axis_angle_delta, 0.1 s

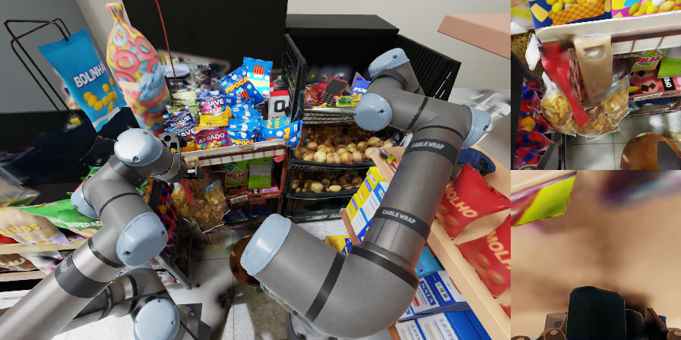R 313 -573 1006, -27 -64 -72, 94 -33 -6, 64. L 372 178 878, 48 0 -88, 0 -100 0, 88. Camera -93 -39 1404, 68 -4 -73, -6 -100 -1

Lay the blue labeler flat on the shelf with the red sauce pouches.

right position: 0.0 0.0 -0.8; rotation: 0.13 -0.88 0.46 0.1; gripper: 2.4
